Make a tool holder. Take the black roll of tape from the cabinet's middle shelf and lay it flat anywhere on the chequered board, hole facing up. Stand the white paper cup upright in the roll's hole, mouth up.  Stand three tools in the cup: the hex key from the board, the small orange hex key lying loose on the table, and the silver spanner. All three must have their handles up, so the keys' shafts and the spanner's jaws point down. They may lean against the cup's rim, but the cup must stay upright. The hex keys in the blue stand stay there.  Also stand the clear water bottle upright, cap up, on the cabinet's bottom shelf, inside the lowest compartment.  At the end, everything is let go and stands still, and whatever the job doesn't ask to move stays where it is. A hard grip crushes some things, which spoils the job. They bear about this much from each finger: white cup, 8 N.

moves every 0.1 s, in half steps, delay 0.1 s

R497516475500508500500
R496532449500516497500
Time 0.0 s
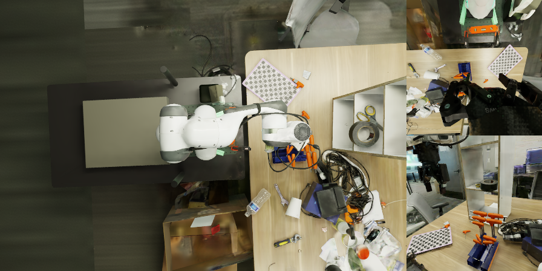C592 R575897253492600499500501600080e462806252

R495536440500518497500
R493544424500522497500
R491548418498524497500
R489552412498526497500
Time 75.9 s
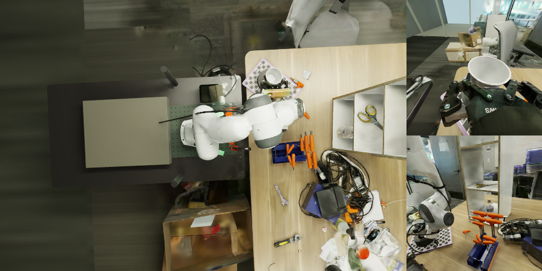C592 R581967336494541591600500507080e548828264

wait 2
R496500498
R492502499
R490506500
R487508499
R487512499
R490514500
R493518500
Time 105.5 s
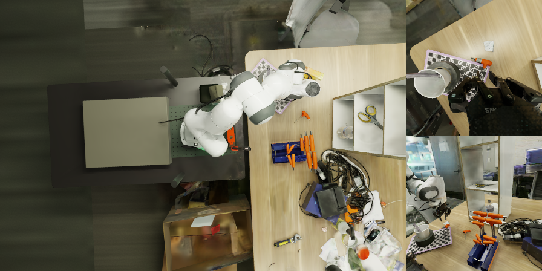C592 R620974320504599517589504455030e538828289

R526532509484512502500
R523528508484512502500
R519522506483512504500
R517518503482512505500
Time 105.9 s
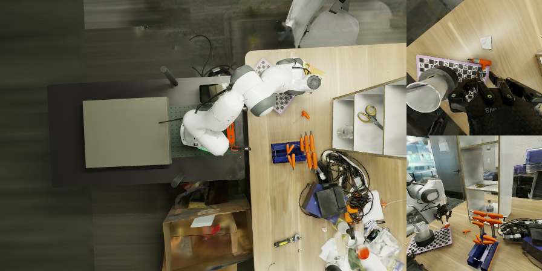C592 R621980320503600509585502447030e538834296

R515516507483510504500
R514516510485508503500
R513514508485510506500
R513514505481512508500
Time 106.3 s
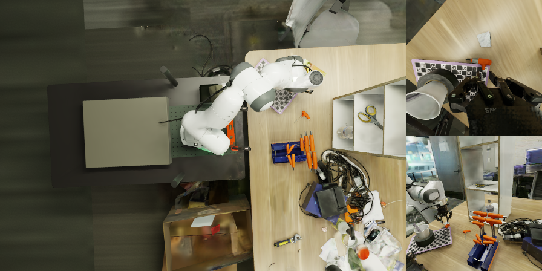C592 R621984320498600501580502440030e539839301

R513512505481512508500
R515506507485506503500
R516500508490500500500
R513496508493498497500
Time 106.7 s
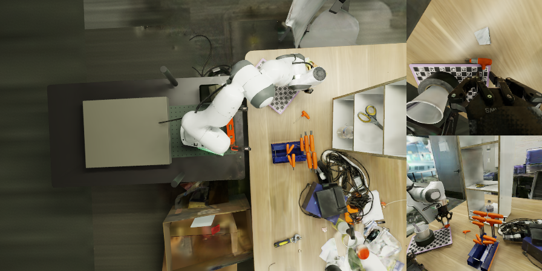C592 R622986320495600496576502435030e539842304

R512492506496496498500
R509490506496496498500
R509488506496496498500
R507490507
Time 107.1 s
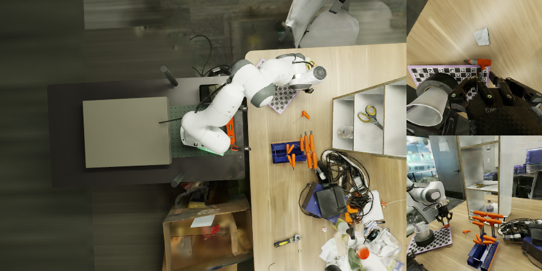C592 R623985320495600495577500436030e538843305

R505494507
hold
hold
R500504497
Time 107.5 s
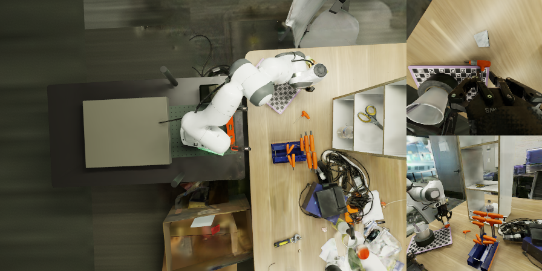C592 R623985321496600494577499436030e538843305

hold
hold
hold
hold
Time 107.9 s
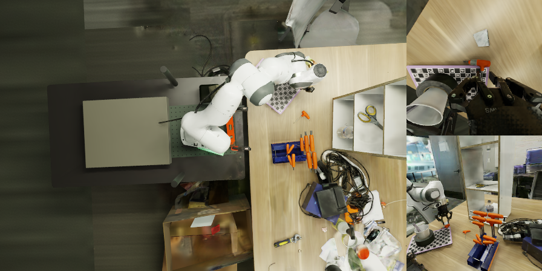C592 R623985321496600494577499436030e538844306

hold
R497516495
R493534490
R492550489
R494560492
R499556498
R502546503506500498500
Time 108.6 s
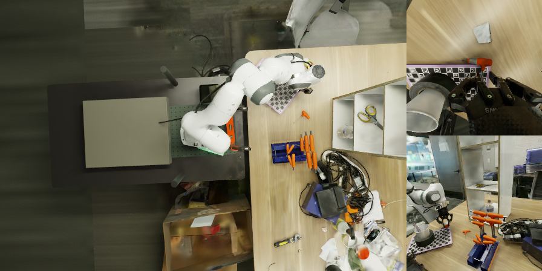C592 R621992318495599491577498437030e539847307

R506530508508500497500
R508516511508500497500
R508508511509500499500
R506504513509500499500
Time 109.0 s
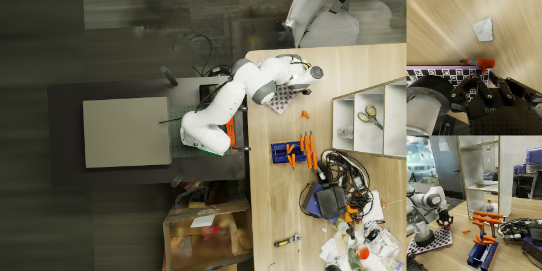C592 R621995318495599491577498436030e540849307

R505504511509500499500
R502506510509500499500
R503504508506498498500
R501504504
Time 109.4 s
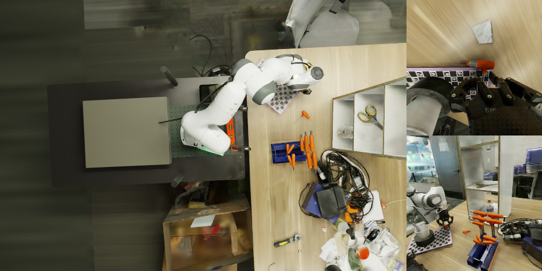C592 R622995319495600494577500436030e541850307

R501502502502498499470
R498500501500500500470
R499500498500500500473
R499500498500500500482
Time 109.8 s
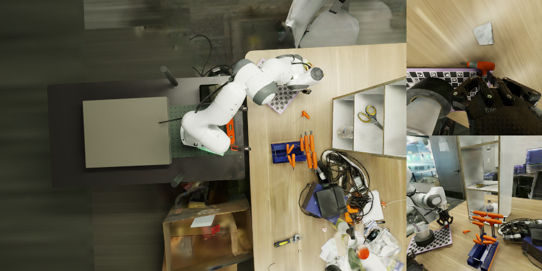C592 R622995319496600495577500437015e541850307

R499500498500500500485
R499500498500500500485
R499500498500500500485
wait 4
R499472498
R499446498
R499418498
R494394499
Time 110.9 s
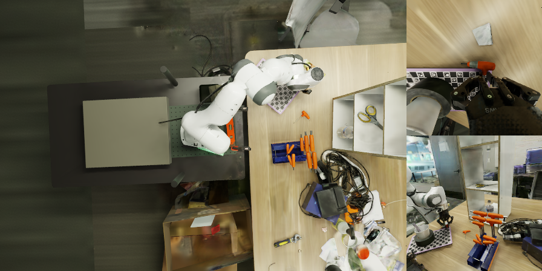C592 R624993320497600495577499436015e540848306

R483410497
R475434496
R473462492496498505490
R475478488493498505490
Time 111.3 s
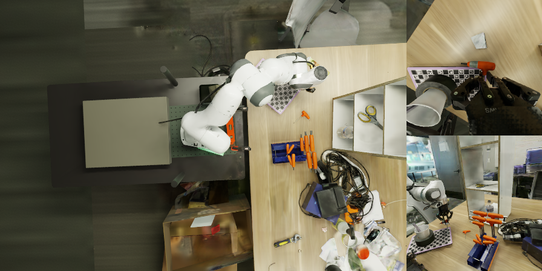C592 R624984321497600497577500436015e538843305

R478484486493498505490
R484484492495498503490
R490484497
R497488500
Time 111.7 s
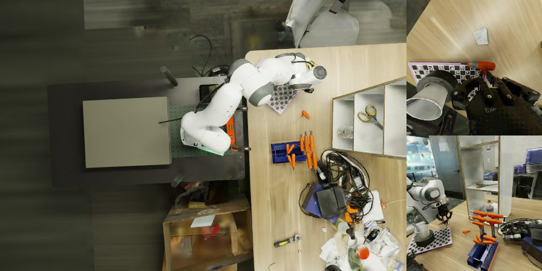C592 R622982319496600495578500438015e537841305

R500492500
hold
hold
R503504500
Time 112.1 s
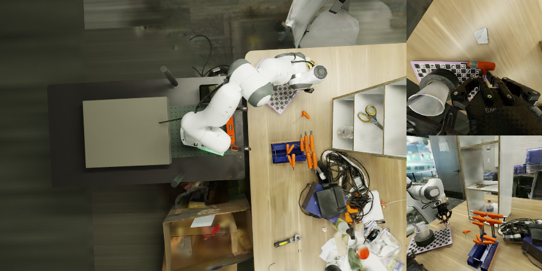C592 R622981319496600495578500437015e536840304

R503504500
R503504500
R503504500
R503504500
R503504500
R503504500
R503504500
R503494505508498494490
R504482509519494489490
R503454518532488483490
R498426526545484481490
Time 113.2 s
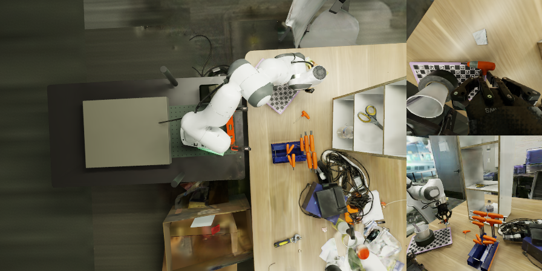C592 R623981320500600499579499438015e536837302

R494390529551482479490
R489362532555480478490
R481342535555478478490
R475332537554478479490
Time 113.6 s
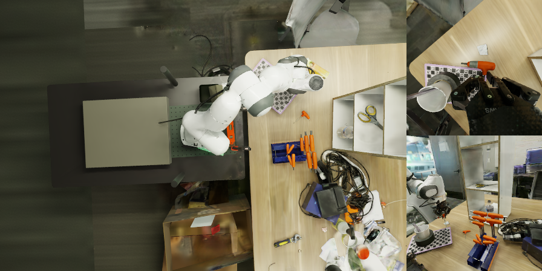C592 R624964327509596527585507448015e533825289

R465330537551478479490
R457336536551478479490
R439350535551478482490
R427360535552476483490
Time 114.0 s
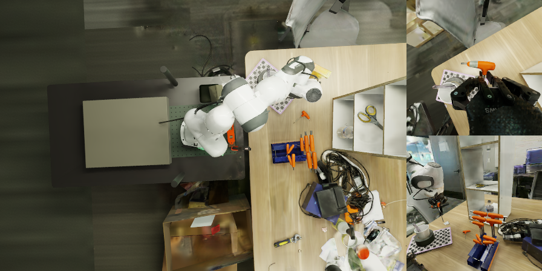C592 R620941334513585551591510459015e525814276

R413380532552476483490
R403396529552476483490
R396424522550478484490
R395444518547478484490
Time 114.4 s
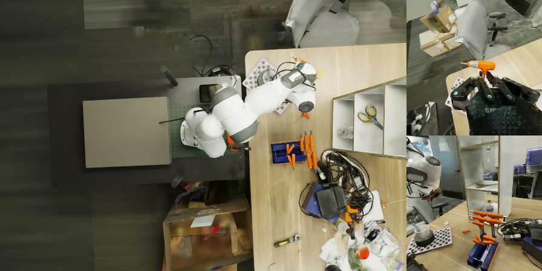C592 R609928339511571570595513472015e517808268

R421464506535486487490
R432480501534488489490
R436490503534488489490
R442502504536486489490
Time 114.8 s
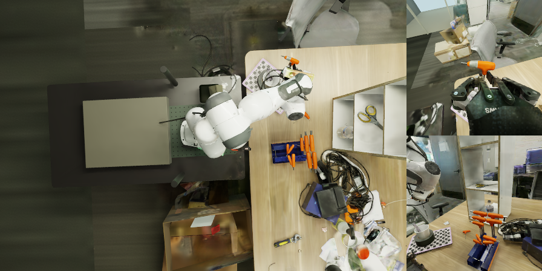C592 R596925342506557582598513484015e512806264

R450512498535488490490
R468522493533490491490
R483532493532492490490
R499548491526496492490
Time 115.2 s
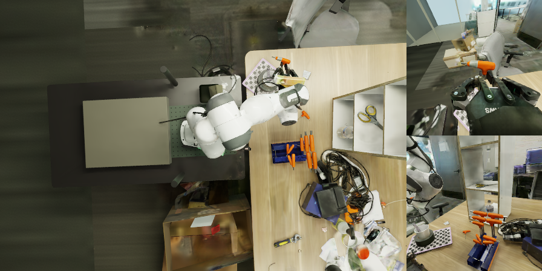C592 R586928342499541591599512496015e516807264

R508562490520498493490
R515570490511502495490
R519574492508504494490
R524574493507504495490
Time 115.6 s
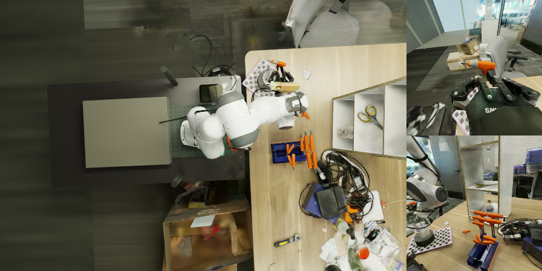C592 R584936340497537593599511499015e523810266

R525574494505506497490
R529578492505506497490
R529576492504506495490
R528560495504506495490
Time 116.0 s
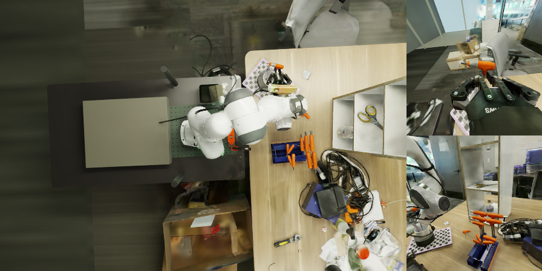C592 R583945339496536593599511500015e531815269

R528554495504506495490
R528546495502508496490
R527542496502508496490
R527538496502508496490
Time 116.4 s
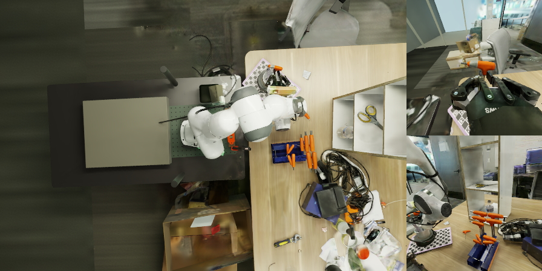C592 R584952339496536593599511500015e536819271

R525528497504506495490
R525526497504506495490
R527526496504508495490
R525526494502508496490
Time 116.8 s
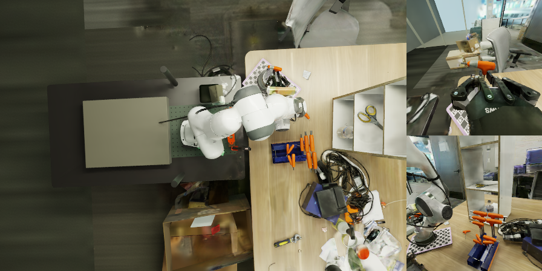C592 R584955339496536593599511500015e539821272

R524528496502508496490
R522526497502506496490
R522522497502506496490
R523516498502506496490
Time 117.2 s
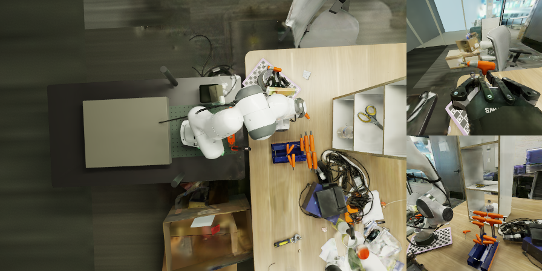C592 R584958338496536593599511500015e541823273

R523512498504508495490
R523510498504508495490e516512491
R522508497502508496490
R522508497502508496490
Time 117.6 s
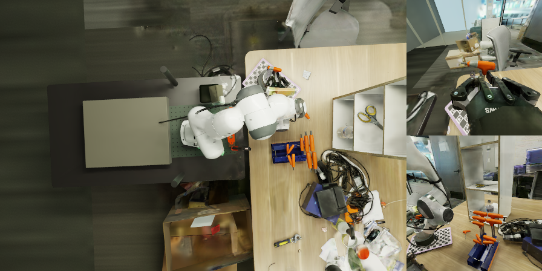C592 R585958338497535594599510499015e542824273

R519510496500506497521
R513508498500504497521
R506506501500500500521
R501504502500500500513
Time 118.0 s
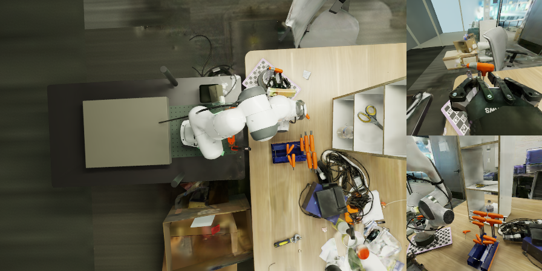C592 R587959338500535594600509497034e543824272

hold
hold
hold
hold
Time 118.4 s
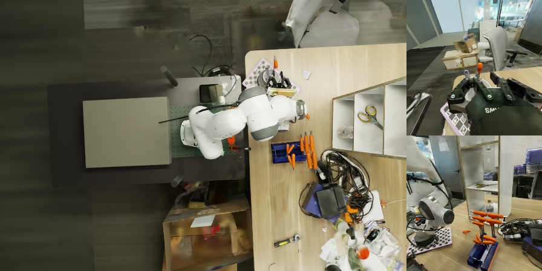C592 R587959338499534594600509497036e543825272

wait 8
R498492477
R498484455
R496474432
R493462417
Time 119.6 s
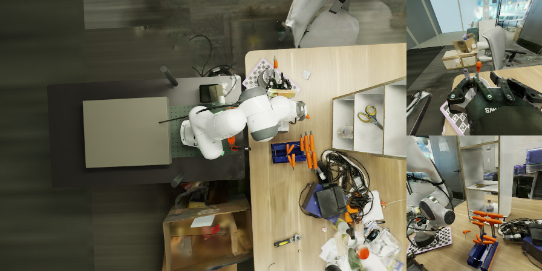C592 R588960334501536593599509496036e543824270

R493454414488502504500
R495450413475506506500
R501450421463510509500
R505450428456512511500
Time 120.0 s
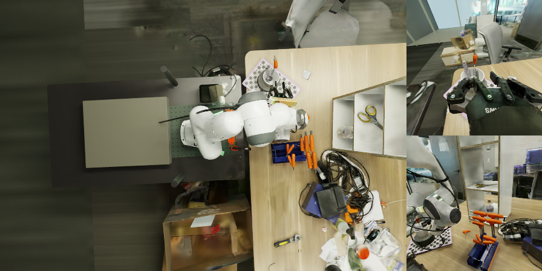C592 R591957319504547588599510490036e537818266

R516454432453514513500
R522462433452516515500
R532474434452516515494
R540484432453518516494
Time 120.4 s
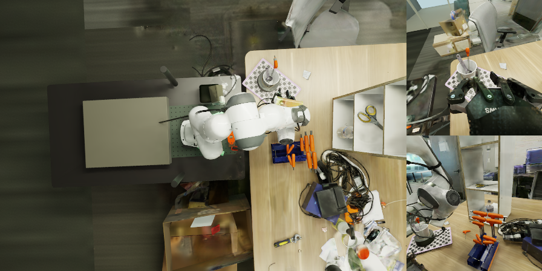C592 R596954309508565575597512480036e528812264

R549494434453518516494
R562500435453518516500
R549500458466512511500
R557506462468514510500
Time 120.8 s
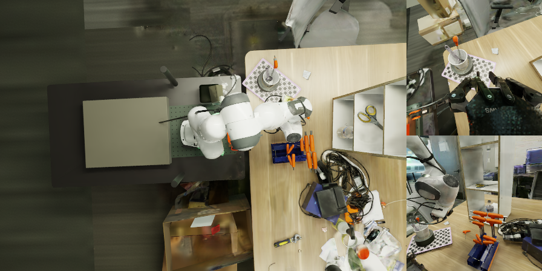C592 R603954298508582557594513468030e525810264

R561516457464514511500
R552518466470512509500
R560528467466514511500
R565536464463516514500
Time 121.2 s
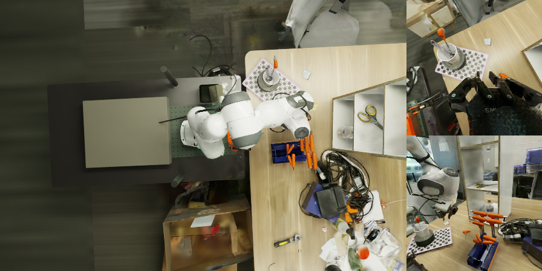C592 R610956292508590543591512460030e527812267

R572548459455518517500
R577556460453520516500
R578564465450520516500
R575570467450522516500
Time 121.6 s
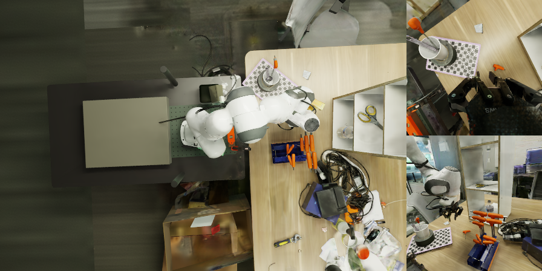C592 R618963285502598522585509449030e533818275

R570574470448522517500
R565576474449520518500
R560576477449520521500
R558574479449520521500
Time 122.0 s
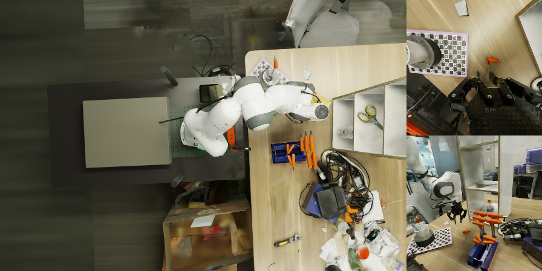C592 R624974281494600500578505438030e541830286

R554568479449518521500e552622584
R549562483453516521500e548620569
R541546488460512516500
R536536489464510515500
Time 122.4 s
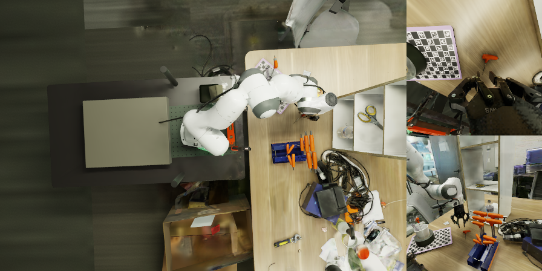C592 R628984279483597482572500431030e547843295

R530526491469510515500
R527518496470508514500
R525514497474506511500
R522508499479504508500
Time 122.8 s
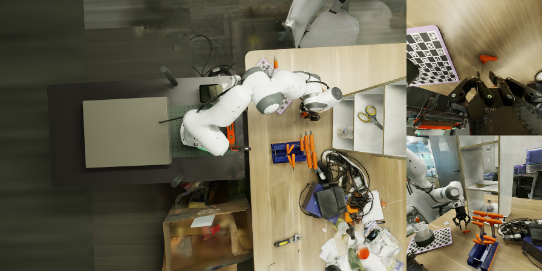C592 R629987278475593474569498428030e550852298

R519506499480504509500
R515506497478506511500
R517506496478506513500
R518506497480504509500
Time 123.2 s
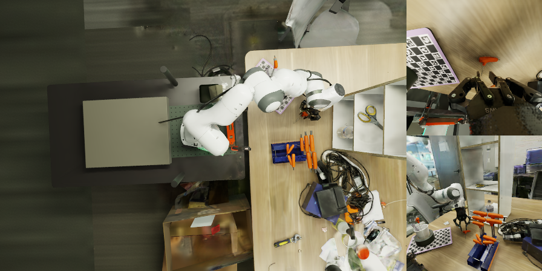C592 R629990278469589467566496425030e552860300

R520502498485502506500
R518498497488500504500
R516492498490498502500
R514486500491498501500
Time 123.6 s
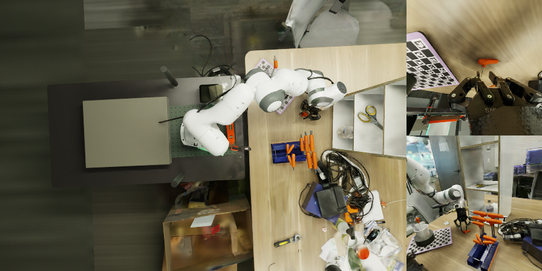C592 R630992278467588465566495425030e553864300

R513486501493498500500
R510486500493498500500
R508488501
R506494501
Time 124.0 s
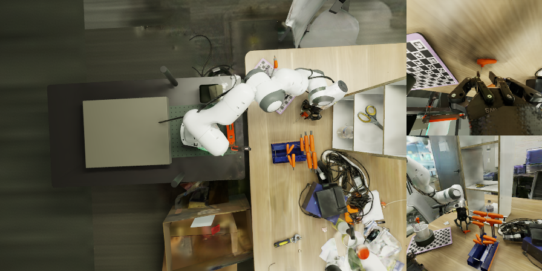C592 R631990278467587463566493425030e554864300

hold
hold
hold
hold
